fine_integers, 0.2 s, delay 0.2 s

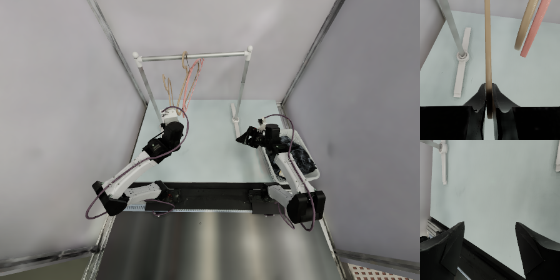R 274 -160 195, 63 58 -52, 14 -73 -66, 66. L 289 211 315, 94 21 -29, 21 -98 -2, 7. Camera -168 16 950, 51 1 -86, 1 -100 -1
27366,-16027,19550,-22395,1559,-8666,6620,28918,21056,31473,-23994,-2403,-17834,681

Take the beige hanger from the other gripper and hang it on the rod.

30237,-10219,21400,-18547,2684,-8549,6054,29868,16522,20969,-25327,-2418,-16197,0
